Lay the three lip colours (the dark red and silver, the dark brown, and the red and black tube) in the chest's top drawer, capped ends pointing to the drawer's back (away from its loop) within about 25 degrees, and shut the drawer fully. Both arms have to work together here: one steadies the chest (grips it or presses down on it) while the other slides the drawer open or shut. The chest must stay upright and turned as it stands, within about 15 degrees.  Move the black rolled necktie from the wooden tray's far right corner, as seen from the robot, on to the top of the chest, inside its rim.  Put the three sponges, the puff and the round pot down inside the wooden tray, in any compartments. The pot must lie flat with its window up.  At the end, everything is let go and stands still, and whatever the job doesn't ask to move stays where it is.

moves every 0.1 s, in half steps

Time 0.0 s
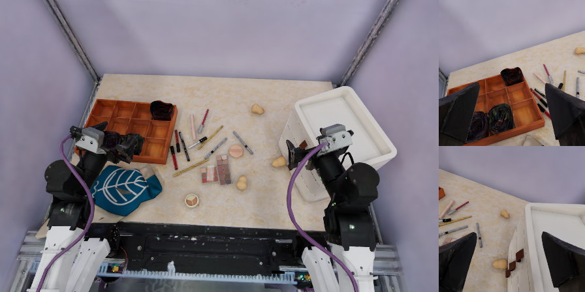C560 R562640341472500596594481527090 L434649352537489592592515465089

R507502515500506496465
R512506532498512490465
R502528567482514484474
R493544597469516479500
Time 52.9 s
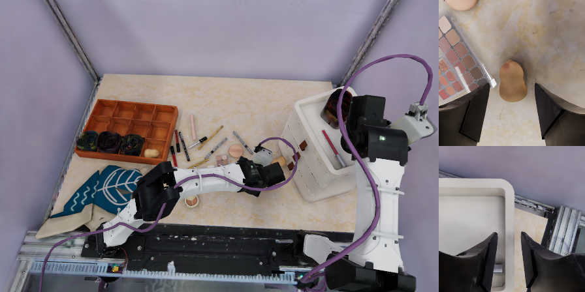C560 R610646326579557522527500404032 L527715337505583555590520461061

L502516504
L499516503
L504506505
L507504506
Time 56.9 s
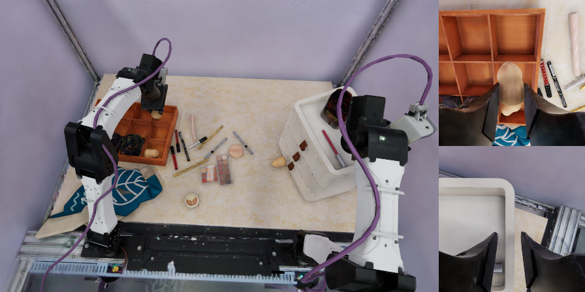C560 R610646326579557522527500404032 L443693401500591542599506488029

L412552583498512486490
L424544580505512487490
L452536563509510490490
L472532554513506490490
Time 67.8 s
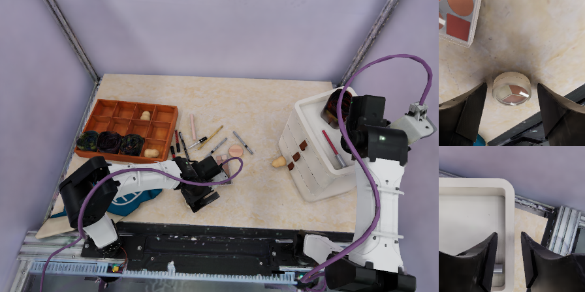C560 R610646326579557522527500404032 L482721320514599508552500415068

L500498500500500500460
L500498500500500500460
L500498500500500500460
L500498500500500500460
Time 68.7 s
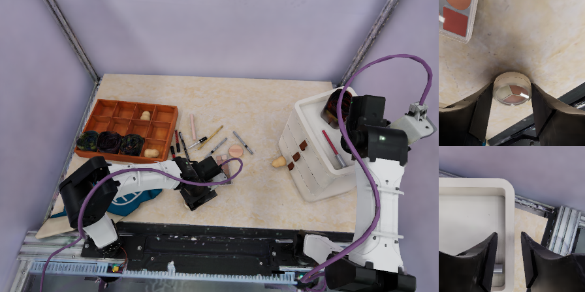C560 R610646326579557522527500404032 L480721319512599507552500414050

L484416488494510505490
L475378507496520500490
L461356520497530497490
L428360554496540495490
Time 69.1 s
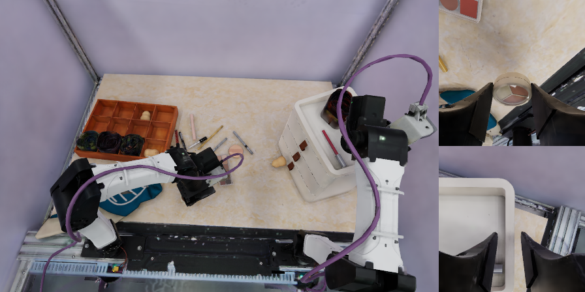C560 R610646326579557522527500404032 L479706321512599505543499410050

L402372583495548498490
L394404615496554500490
L400426630497560499490
L420456639497566497490
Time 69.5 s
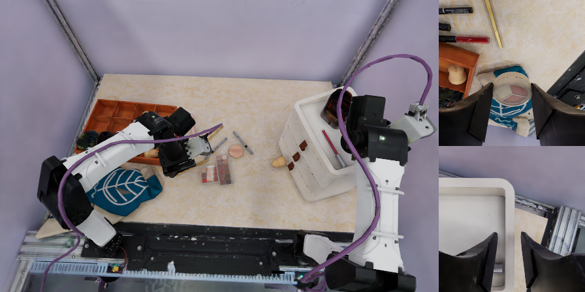C560 R610646326579557522527500404032 L465691342515599505527500404050

L433482648497566497490
L443510652497564499490
L449524654498560496490
L454542652502550495490
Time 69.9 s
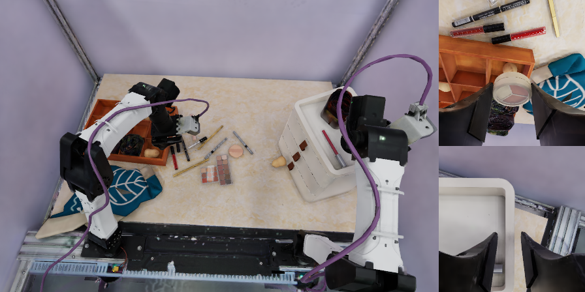C560 R610646326579557522527500404032 L456693366515599502505501400050

L460554650504542494490
L464560621505532496490
L469558597505524496490
L480544557504516494490
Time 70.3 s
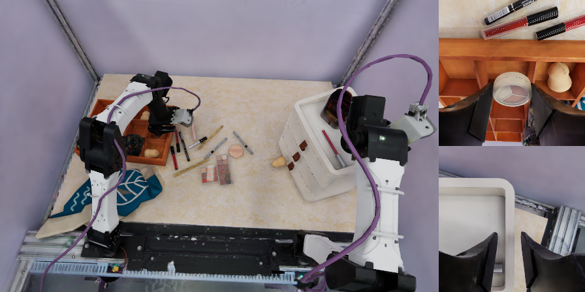C560 R610646326579557522527500404032 L449705386515599499490501401050

L486530537506508493490
L495518524506502493490
L499516513504498494490
L497524503499498494490
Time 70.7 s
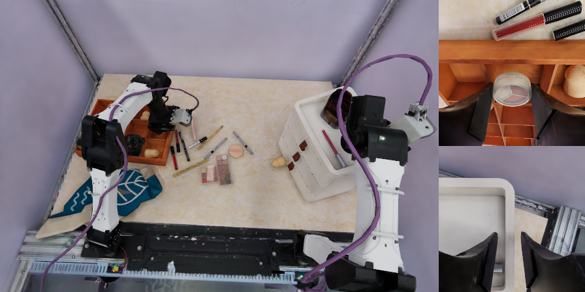C560 R610646326579557522527500404032 L448709391515599502486504401050

L497532497496498495490
L497532497496498495490
L497532499498498495490
L497534497496498495490
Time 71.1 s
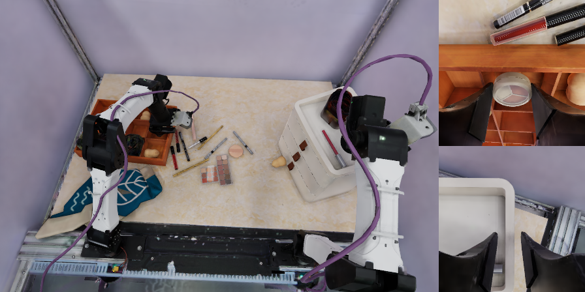C560 R610646326579557522527500404032 L448712391515599502486504401050

L496534495496498495490
L496530491494498496490
L493528485492496497490
L494520487492496497490
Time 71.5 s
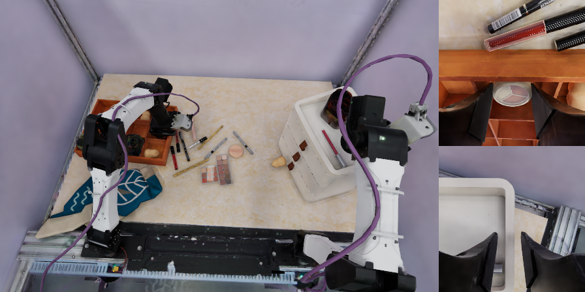C560 R610646326579557522527500404032 L448716390515599501486503401050

L494514492494496496490
L495510494494496496490
L495510494494496496490
L495510494494496496490
L495508494494496496490
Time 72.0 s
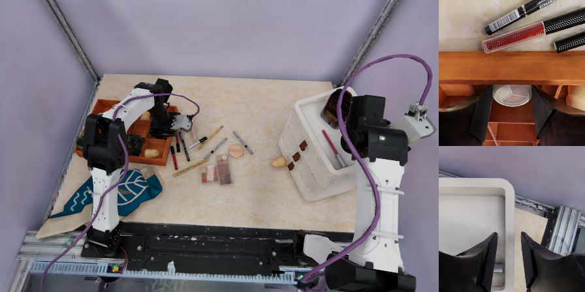C560 R610646326579557522527500404032 L448717390515599500486502401050

L495506494496498495490
L497502493
L499500494
L502500495
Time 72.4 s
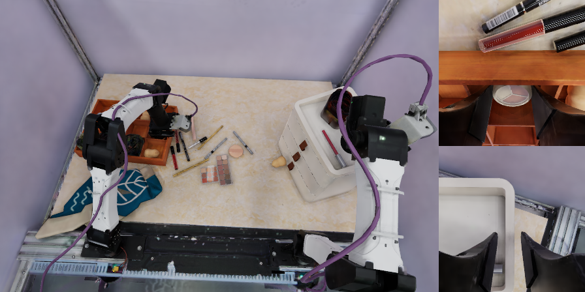C560 R610646326579557522527500404032 L447718389517599498487500401050

L503498497
hold
hold
L501494502
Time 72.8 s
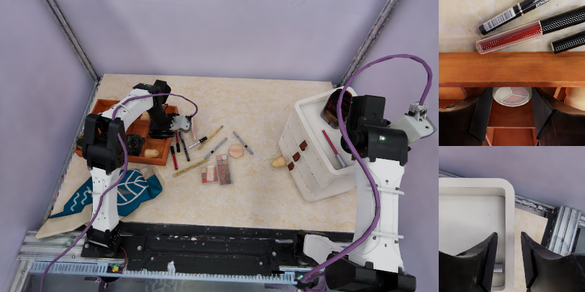C560 R610646326579557522527500404032 L447718389517599497487500401050

L501494502
L501494502
L501494502
L501494502502500499514
L501494502500500500507
L499494503500500500506
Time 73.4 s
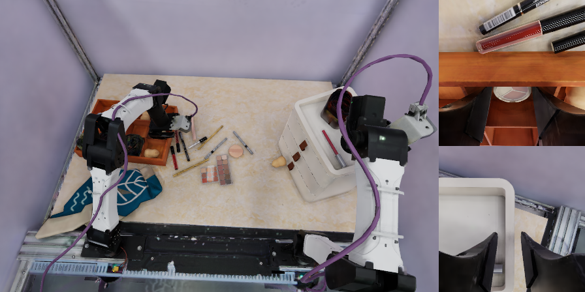C560 R610646326579557522527500404032 L447718389517599498487500401054

L501496502
L501496506
L502496504
L500496504
L502496504
L498482495498498501500
L495468485493498503500
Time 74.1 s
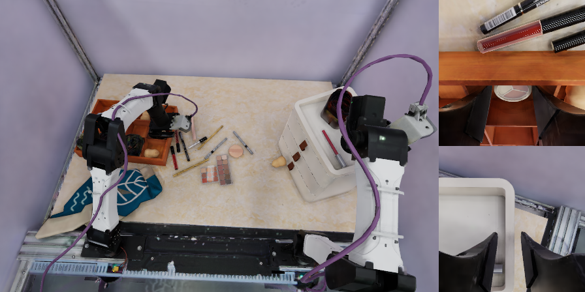C560 R610646326579557522527500404032 L447718389517599498487500401054

L492440482493494503500
L490420478494490505500
L509408481498480505500
L528402479503470507500
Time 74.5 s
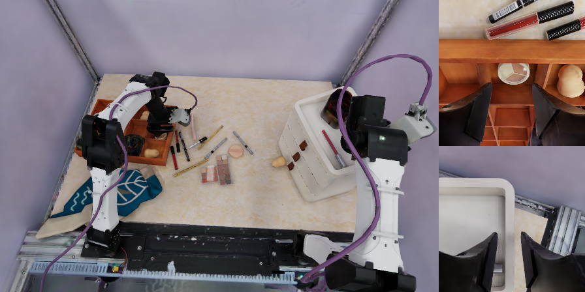C560 R610646326579557522527500404032 L447708389517599498491499400054

L576414479512454503500
L622428474521444497500
L656452461520436491500
L667468462522428486500
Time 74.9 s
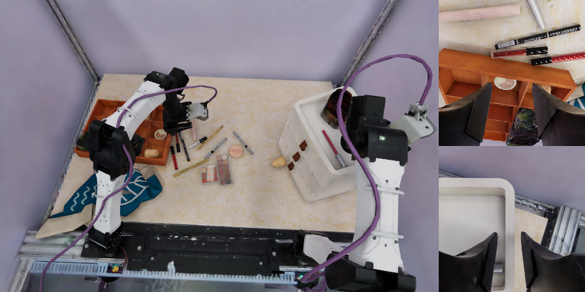C560 R610646326579557522527500404032 L466699384517598507509505401054

L664486464519422478500
L660498466517418475500
L655504464513422470500
L660504466512424468500
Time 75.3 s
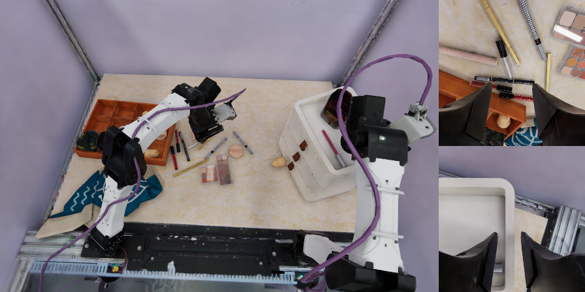C560 R610646326579557522527500404032 L492698376523596518538508408054

L645506470508434468500
L631510474504442470500
L602512487503454477500
L582514498503462481500
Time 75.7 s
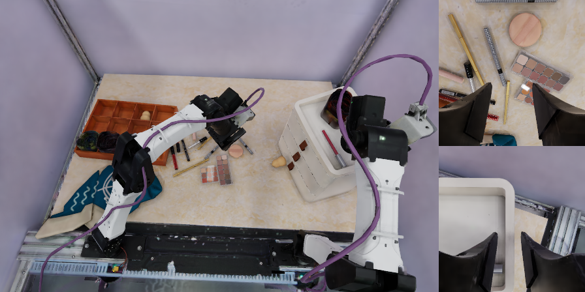C560 R610646326579557522527500404032 L510698368530593523557502418054

L559514504502472486500
L546512506502478490500
L535510509504486494500
L531510510506492495500
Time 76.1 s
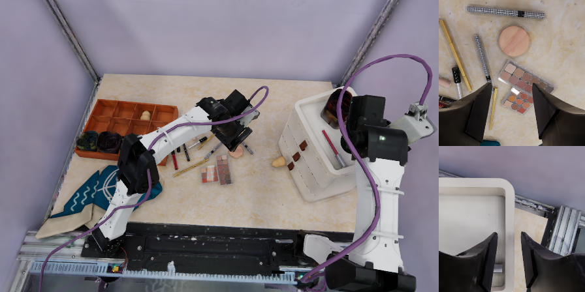C560 R610646326579557522527500404032 L515698367532592524563498423054

L522512510505494498500
L516514511505494498500
L515514513506494499500
L515514513506494499500
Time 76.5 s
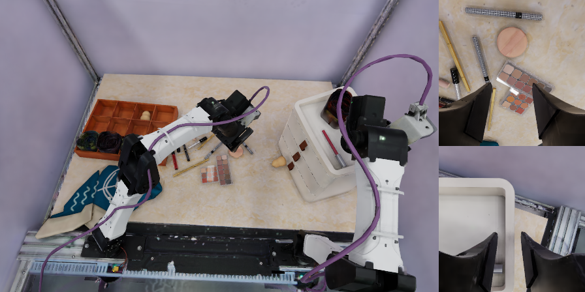C560 R610646326579557522527500404032 L516698366532591524564498423054

L515514513506494499500
L514512511506496499500
L510510509
L505504506
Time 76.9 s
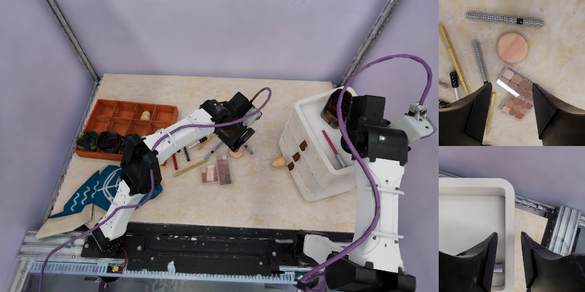C560 R610646326579557522527500404032 L518699367532591527565500424054

L502500504
hold
L497502497
L497502497
L497502497
L497502497
L497502497
L497502497
L497502497
L497502497
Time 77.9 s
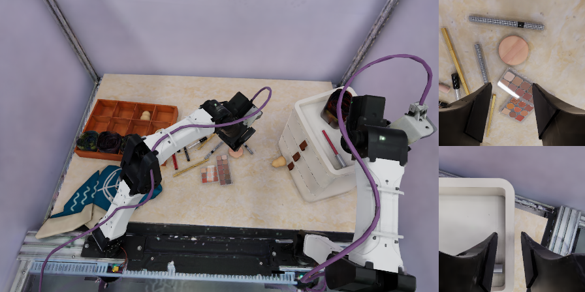C560 R610646326579557522527500404032 L518699368532590528565500424054

L507510506499500498522
L515520515503500497522
L525544522503500497516
L535566528
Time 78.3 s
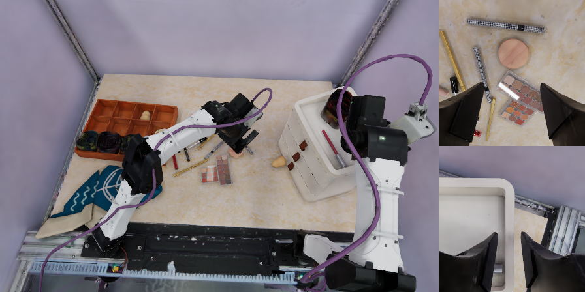C560 R610646326579557522527500404032 L519702369533590528565500424076

L535576528
L532574527
L528558523502500495500
L525544522504500494500
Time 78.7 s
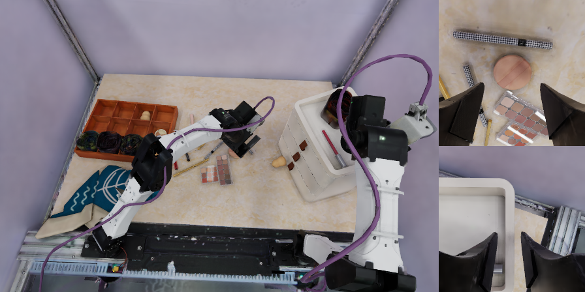C560 R610646326579557522527500404032 L522715372531591527565500424076

L519532518504500494500
L515528513503500497500
L508524507500500500500
L502522504
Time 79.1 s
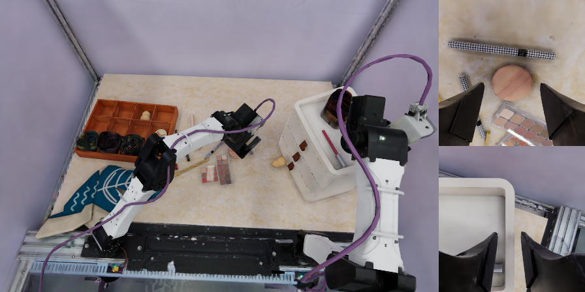C560 R610646326579557522527500404032 L524719373532591528565500424076

L501516502
L502506504
L502502505
L502502504
L502502504
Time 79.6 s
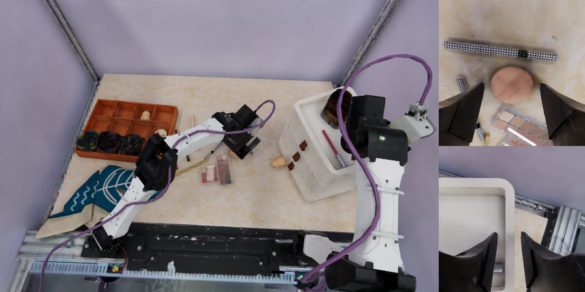C560 R610646326579557522527500404032 L524720373532591528565500424076

L502502504
hold
hold
hold
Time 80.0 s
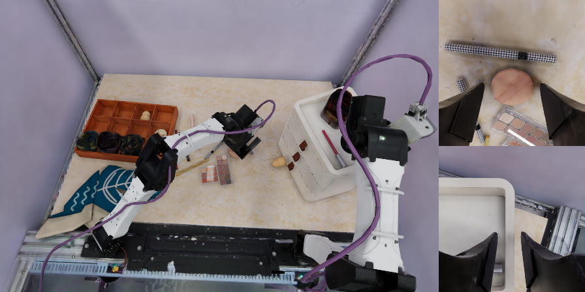C560 R610646326579557522527500404032 L524720373532590528565500424076

hold
L498502501498500501460
L497502499498500501460
L500500500498500501460
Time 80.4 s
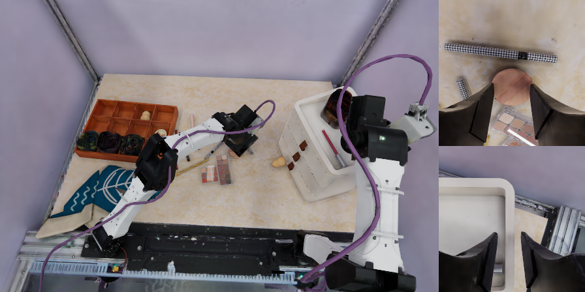C560 R610646326579557522527500404032 L524720373532590528565500424046

L500500500500500500460
L500498500500500500460
L500498500500500500460
L493486494497500503490
L485476487494500507490
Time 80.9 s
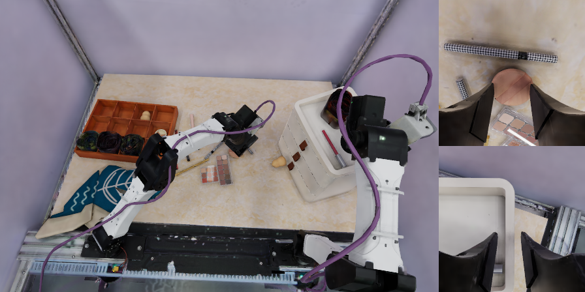C560 R610646326579557522527500404032 L524720373532591528565500424046

L485450487494500507490
L488426488494498505490
L468412501494494501490
L442414508493488499490
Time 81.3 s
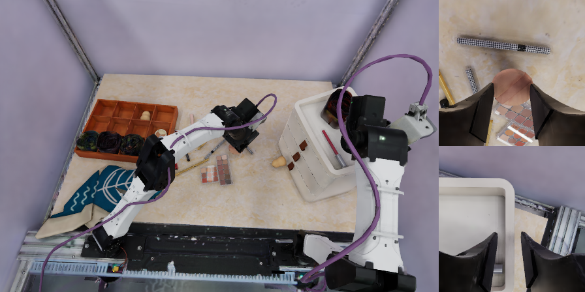C560 R610646326579557522527500404032 L524712373531591527565500424046

L398416513488478499490
L365392526489468496490
L348364548502460490490
L353348564512458484490
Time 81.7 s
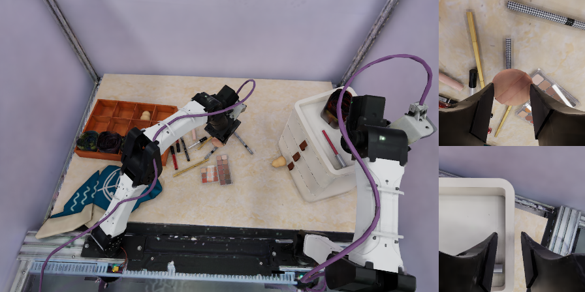C560 R610646326579557522527500404032 L507707378525594525574498433046

L353370568519458485490
L351398569518458487490
L346438573516456493490
L349460583516454493490
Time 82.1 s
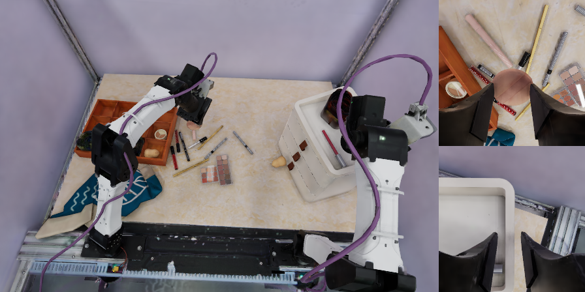C560 R610646326579557522527500404032 L480693391522591536589497454046

L351484588514452496490
L356498591511452500490
L376514590509458500490
L394538591505462502490
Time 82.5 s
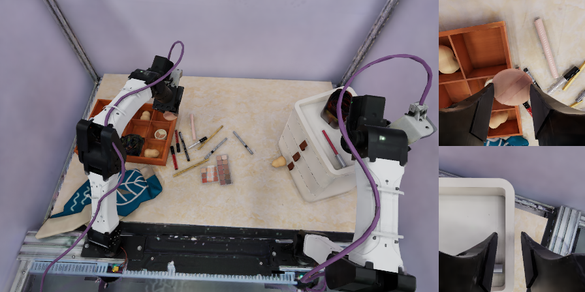C560 R610646326579557522527500404032 L456696403512590542597499476046

L427556583505472502490
L451560568504480500490
L477540546506488499490
L491518535510492498490
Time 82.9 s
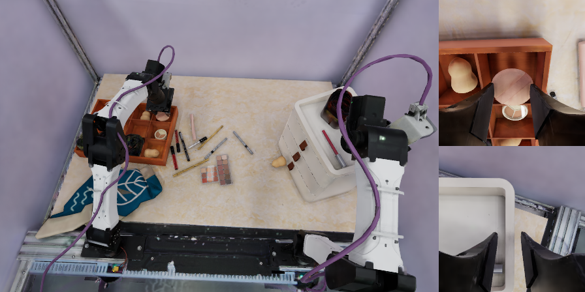C560 R610646326579557522527500404032 L447709411506592539599500485046

L503504527512496497490
L505502520510498498490
L503512512506498499490
L500520504
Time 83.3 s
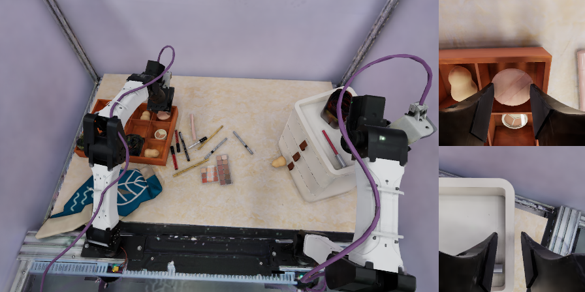C560 R610646326579557522527500404032 L447710413507590543599500486046

L499522498500498500490
L497520493498498501490
L498510496
L499506498
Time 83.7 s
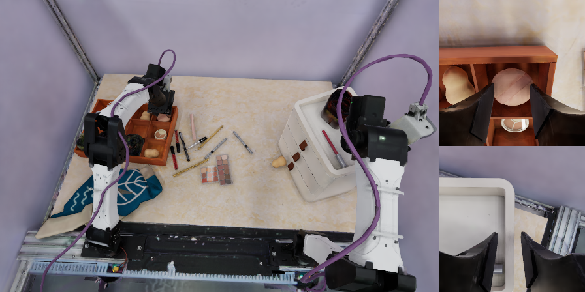C560 R610646326579557522527500404032 L447713412506591541599500486046

hold
hold
hold
hold
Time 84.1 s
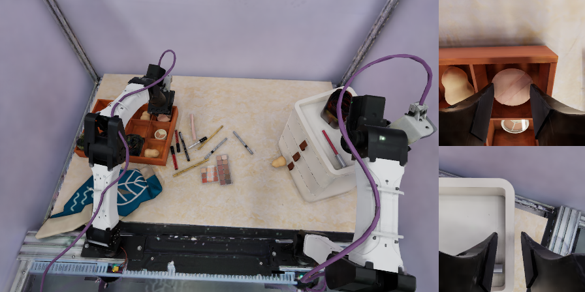C560 R610646326579557522527500404032 L447714412506591541599500486046

hold
L501494502
L499492503
L499492503
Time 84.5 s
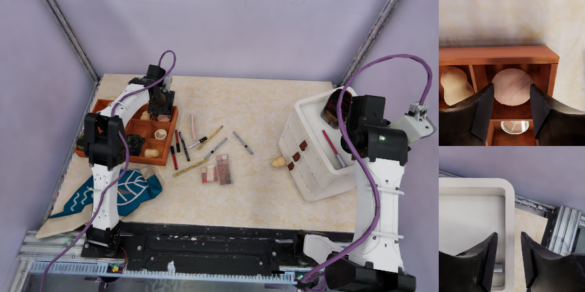C560 R610646326579557522527500404032 L447714412506591541599500486046

L499492503
L501492502
L501494502
L501494502502500499516
L501494502502500499516
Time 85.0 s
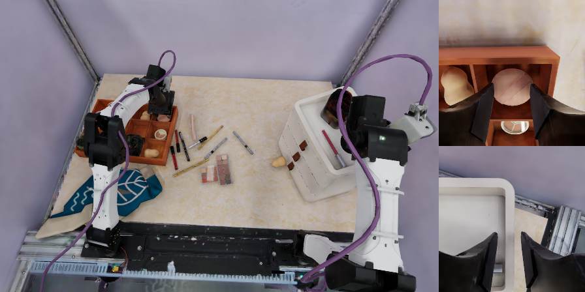C560 R610646326579557522527500404032 L447714412506591541599500487053

L501494502500500500515
L501494502
L501494502
L501494502
L501494502
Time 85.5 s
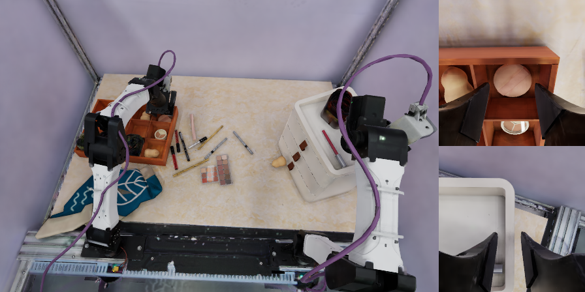C560 R610646326579557522527500404032 L447714412506591541599500487061

L500494500
hold
L499488487496502500500
L499478478490506502500
